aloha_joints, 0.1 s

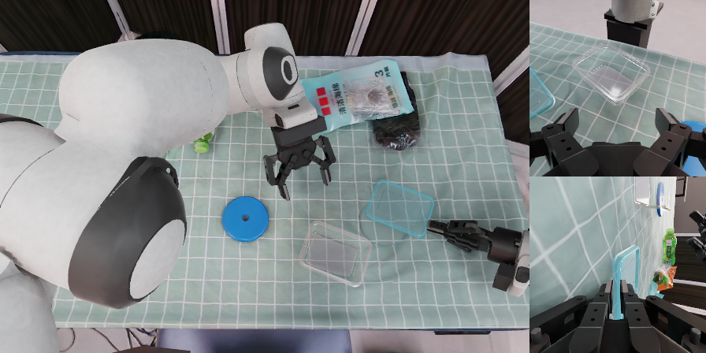R joints -22 37 -22 -128 69 98 58, 406 -387 31, 32 84 -43, 15 41 90, 8. L joints -16 38 -7 -97 -32 97 100, 439 -80 109, -68 -36 -64, -46 89 0, 85. Camera 175 -4 837, 36 2 -93, 10 -99 2
[-0.279, 0.668, -0.122, -1.690, -0.565, 1.695, 1.743, 1.00, -0.382, 0.639, -0.392, -2.230, 1.207, 1.702, 1.006, 0.10]

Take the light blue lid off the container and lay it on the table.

[-0.279, 0.669, -0.122, -1.690, -0.565, 1.699, 1.745, 1.00, -0.379, 0.641, -0.395, -2.230, 1.205, 1.701, 1.009, 0.00]
